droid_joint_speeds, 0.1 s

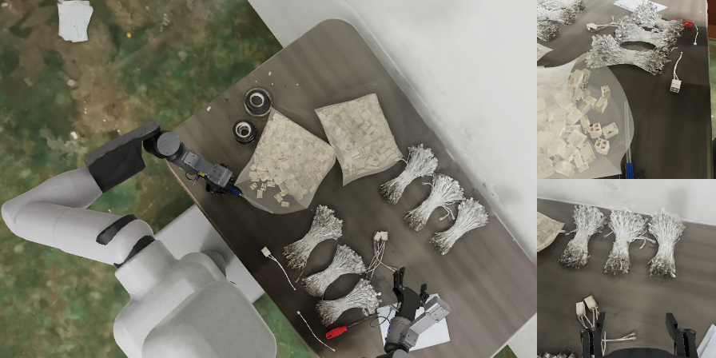R joints -5 14 25 -116 -12 53 50, 468 -321 134, 78 22 -58, 25 -97 -2, 70. L joints 47 39 -18 -121 -6 7 -61, 233 190 45, 29 -71 -64, -93 -38 0, 21. Camera 170 170 1222, 14 -2 -99, 78 -61 12

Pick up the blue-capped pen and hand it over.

[0.00, 0.00, 0.00, 0.00, 0.00, 0.00, 0.00, 0.00, -0.18, -0.02, 0.34, 0.09, 0.16, 0.02, 0.19, 0.71]
